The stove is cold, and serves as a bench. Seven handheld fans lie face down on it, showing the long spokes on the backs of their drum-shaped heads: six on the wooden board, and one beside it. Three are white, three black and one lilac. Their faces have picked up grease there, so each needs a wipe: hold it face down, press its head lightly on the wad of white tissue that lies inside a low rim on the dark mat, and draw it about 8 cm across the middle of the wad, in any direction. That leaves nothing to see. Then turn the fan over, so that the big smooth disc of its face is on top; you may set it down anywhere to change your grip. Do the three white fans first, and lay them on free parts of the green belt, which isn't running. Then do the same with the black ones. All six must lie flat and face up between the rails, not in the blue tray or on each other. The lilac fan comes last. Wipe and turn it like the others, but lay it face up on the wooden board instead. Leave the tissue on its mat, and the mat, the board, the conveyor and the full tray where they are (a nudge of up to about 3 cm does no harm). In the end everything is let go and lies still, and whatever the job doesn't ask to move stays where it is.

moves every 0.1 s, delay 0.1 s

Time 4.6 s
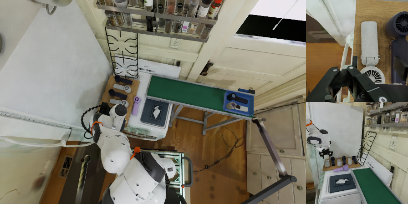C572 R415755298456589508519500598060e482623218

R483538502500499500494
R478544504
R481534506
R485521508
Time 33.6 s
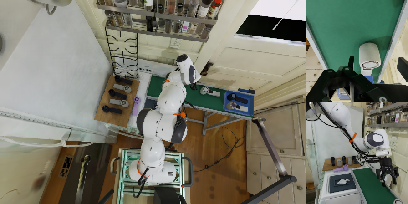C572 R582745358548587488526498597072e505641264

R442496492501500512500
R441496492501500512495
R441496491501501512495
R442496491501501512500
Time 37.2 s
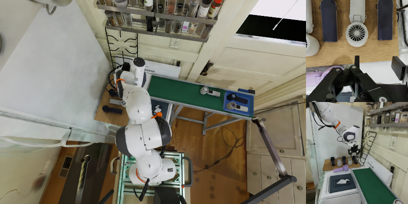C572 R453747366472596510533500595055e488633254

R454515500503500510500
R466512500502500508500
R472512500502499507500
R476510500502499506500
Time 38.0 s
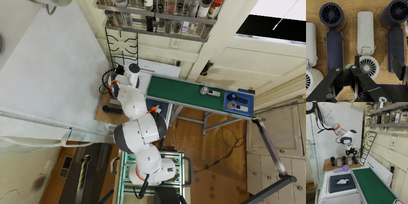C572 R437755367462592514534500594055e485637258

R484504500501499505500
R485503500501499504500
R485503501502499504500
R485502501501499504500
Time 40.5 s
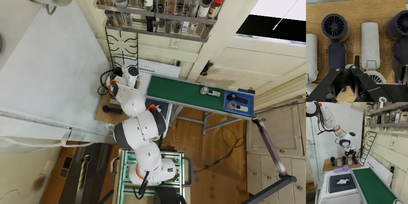C572 R429760367457589515534500594055e484640262

R488530506
R491518506
R494507504
R496499503
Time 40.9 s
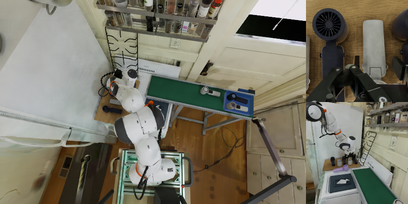C572 R427769368457589514534501594055e483644267

R497497502
R497498500
R493511501
R488524502
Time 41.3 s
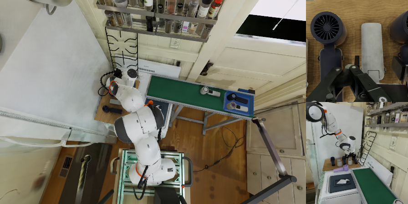C572 R426768369456589515534501594055e483645268

R490525503
R493522504
R498514504500500499460
R501506505500500499460
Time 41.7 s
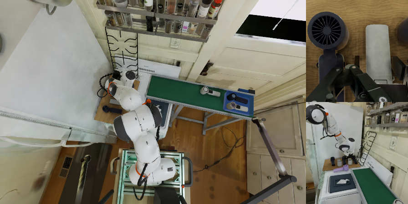C572 R423774369457589515533501594054e481648270

R502501504500500499460
R502500503500500499460
R502501501500500499461
R501501501500500499461
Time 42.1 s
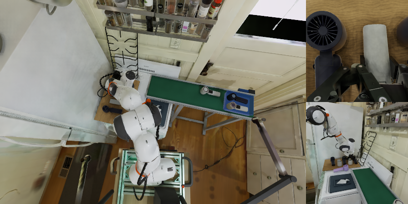C572 R423775370457589515534500594039e480649271

R501501501500500500461
hold
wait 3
R501477500
R501453500
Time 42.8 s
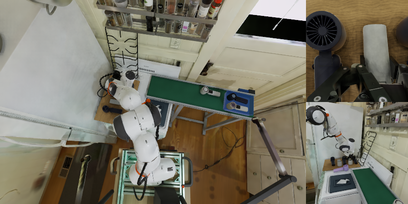C572 R423775370457589515534500594039e480648270

R505433494
R510419485499498500490
R520433470499496501490
R529453457499495501490
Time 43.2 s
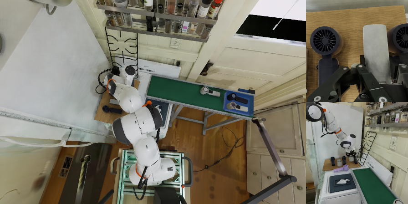C572 R423760373455588516533499595039e482644266

R535475449499494501490
R538490445499493502490
R538495445499493503490
R535495446500493504490
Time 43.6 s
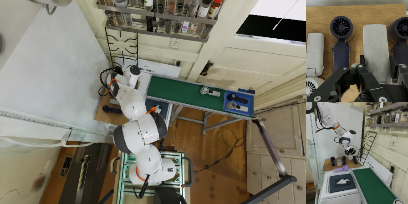C572 R432753364453587514528500596039e486636257

R535492446500493504490
R534490446500492504490
R533489447501492504490
R532489447501492504490
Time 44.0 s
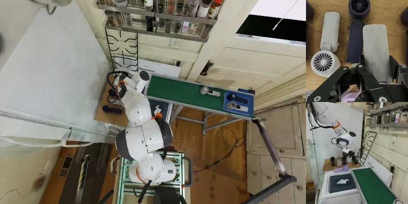C572 R442754353449586510521501598039e490631250

R533490447501493504490
R532491448501493504490
R533491448501493504490
R534491449501493504490
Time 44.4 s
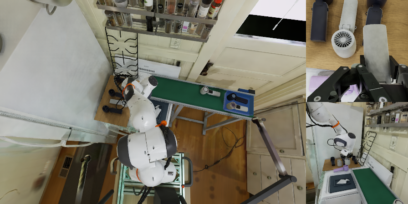C572 R451754342445583507514501599039e493628243

R533491450501493504490
R534491450501493504490
R533492450501494505490
R532492451500494505490
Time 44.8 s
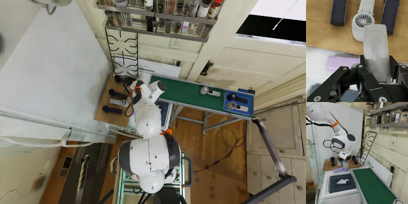C572 R463754330442581502505501600039e495625236

R532492451500494505490
R532492451500493504490
R532493451501493503490
R533499451500493503490
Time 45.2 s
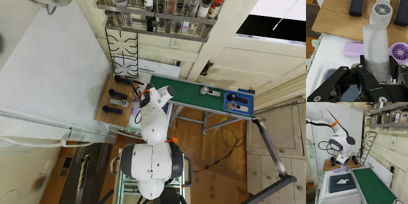C572 R471754321438578500500501600039e497624232

R532505451500493503490
R530509453500493502490
R522520461500494502490
R514526469499495501490
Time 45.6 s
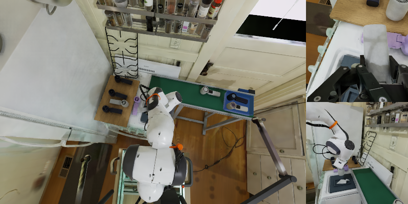C572 R480757311435576497495500600039e499623230

R508530476499496501490
R506530483499497500490
R505522488
R504513492
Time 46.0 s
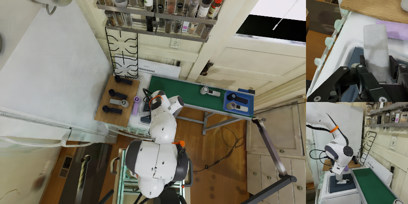C572 R483764305434575493490500600039e501624233

R502504495
R502500497
R502498498
R502498498
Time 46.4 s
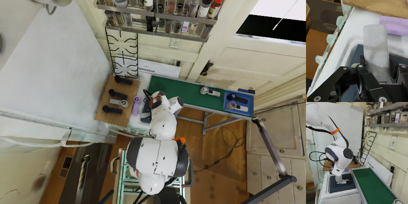C572 R483767304435575492490501599039e501625236

R502504498
R501509497
R499513496
R498515496
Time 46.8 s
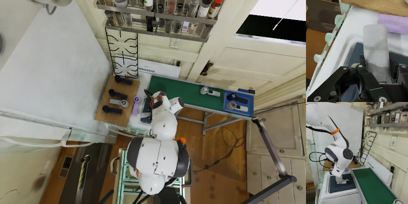C572 R484767304434575494491500600039e502625236

R497515496
R497515497
R498514498
R498514498
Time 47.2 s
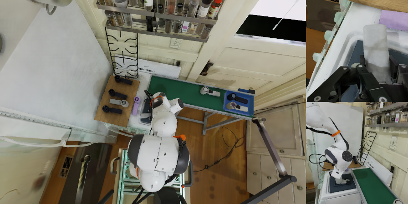C572 R484771304435575494491500600039e502626238

R498511499
R498508499
R498506500
R498506500
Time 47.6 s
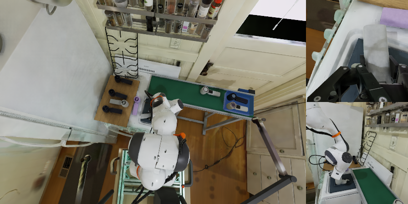C572 R484772303435575494491500600039e502627240

R498506500
R498506500
R498506500
R498505500
R499503500
R500502500
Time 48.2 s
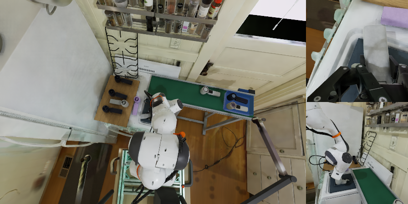C572 R483773303435576494491500600039e502627241

hold
hold
hold
hold
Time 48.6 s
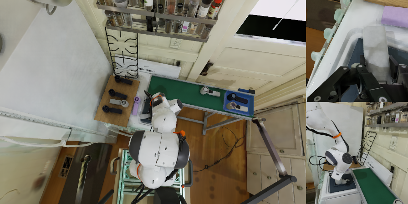C572 R483774303434575493490500600039e503627242

hold
R502499505499500505490
R502500509499500510490
R503500517499500511490
R505501523499500509490
R507502530500500505490
R507502534
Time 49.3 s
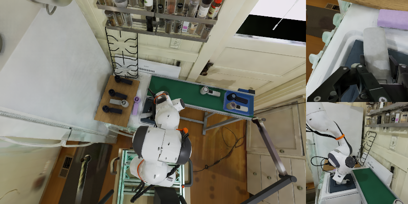C572 R484774306428569493491501600040e506630246

R508501536501500502490
R509503542501499501490
R510505543500499502490
R511507543
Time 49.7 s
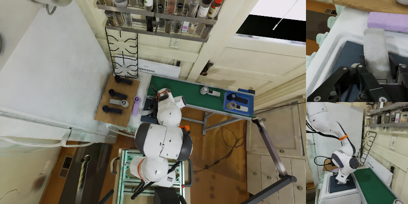C572 R484772312426567493491500600039e507631249

R508508535498499503490
R507509526498499504490
R507510520498499503490
R507511516
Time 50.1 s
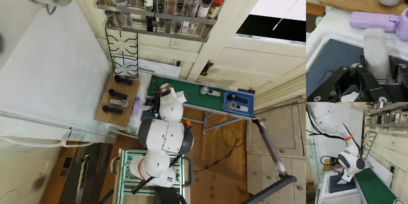C572 R486771321423563494492499600039e510635254

R506500508499499495490
R504488501500498490490
R504468499501498482490
R502447496501498475490
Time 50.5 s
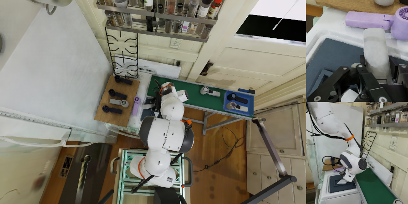C572 R487771323424565494492499600039e509635254

R504433497501500471490
R505426496502501469490
R516439499502503470490
R527456502502505471490
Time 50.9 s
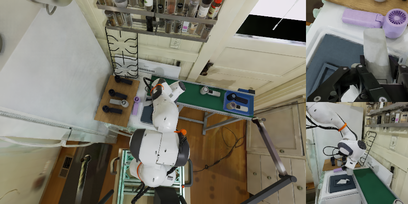C572 R490756327443582494490500599039e503627242

R523475499501505479490
R527489504500505482490
R531496509500505482490
R533497512500505481490
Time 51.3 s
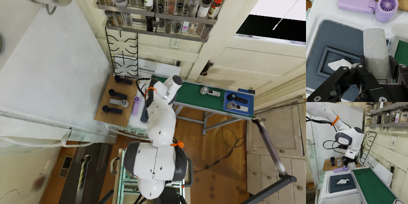C572 R498749330462592498494500600039e499624232

R536495518500506481490
R538494523499506480490
R536494524499506481490
R539495526499506481490
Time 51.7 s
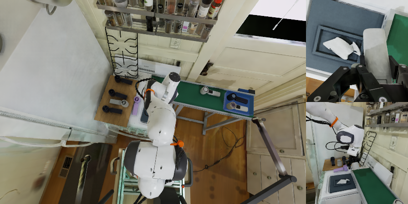C572 R510748335482598500500500600039e500624234

R541495528499506480490
R539495527499506481490
R540495528499506480490
R541495529499507480490
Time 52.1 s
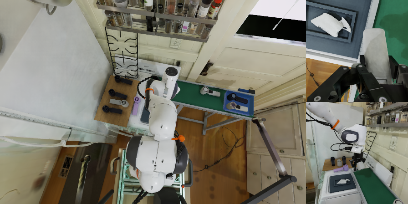C572 R521748341497600499504501600039e501626238

R538494528499506481490
R539494529499506480490
R540493530498506479490
R537492527498506480490
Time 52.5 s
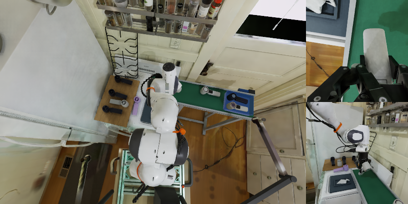C572 R534749349517598498510500599039e503629246

R538491528497506480490
R540490528496506479490
R539489527496506479490
R540490529496506478490
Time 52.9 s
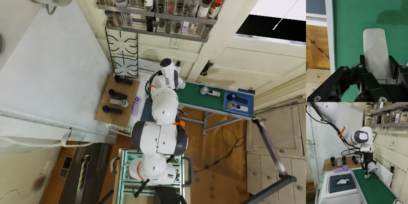C572 R546749356534594494516501599039e503634254

R541490530496506478490
R537490528497506479490
R531496525497505479490
R524500520497504478490
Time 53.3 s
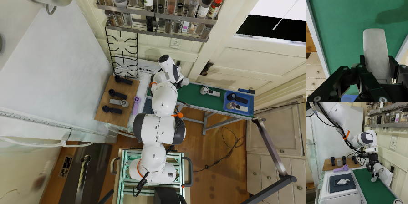C572 R555749361547588489520502598039e503639262

R519502517496503479490
R512499514497502483490
R508492511499501487490
R506485509500501491490
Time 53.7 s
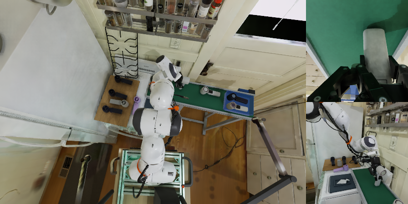C572 R560755365558580484523503597039e502646270

R505481506501500493490
R505481504501500493490
R503482503500500494490
R500485502500500495490
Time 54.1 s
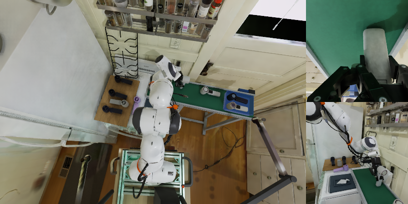C572 R562754366561578484523502597039e501647271

R498494501500500497490
R499502500
R500508498
R502511498
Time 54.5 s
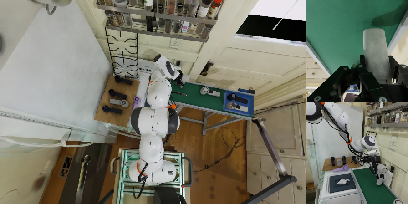C572 R561751367564576484523500597039e499647271

R502514498
R502515498
R501514499
R501511500
